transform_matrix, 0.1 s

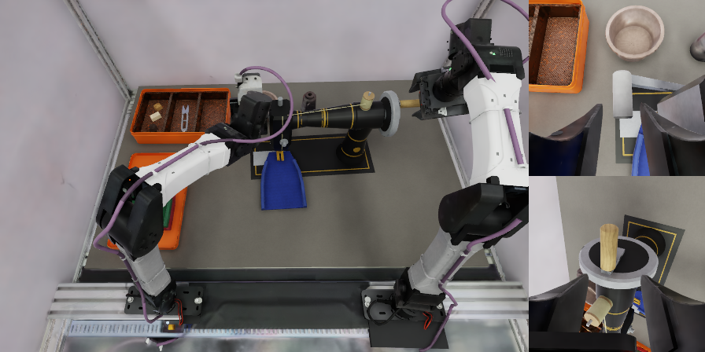R 435 -333 277, 48 -17 -86, -88 -12 -46, 56. L 459 88 185, 89 6 -46, 6 -100 0, 39. Camera -100 10 858, 49 4 -87, 2 -100 -4
right matrix: 0.025 -0.878 0.479 0.435 -0.978 -0.120 -0.169 -0.333 0.206 -0.464 -0.862 0.277; gripper: 0.056
left matrix: 0.460 0.064 0.885 0.459 0.027 -0.998 0.059 0.088 0.887 -0.003 -0.461 0.185; gripper: 0.039

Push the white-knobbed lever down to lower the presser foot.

right matrix: -0.002 -0.888 0.460 0.446 -0.993 -0.054 -0.108 -0.337 0.121 -0.457 -0.881 0.278
left matrix: 0.429 0.056 0.902 0.467 0.024 -0.998 0.051 0.087 0.903 0.000 -0.430 0.194; gripper: 0.038
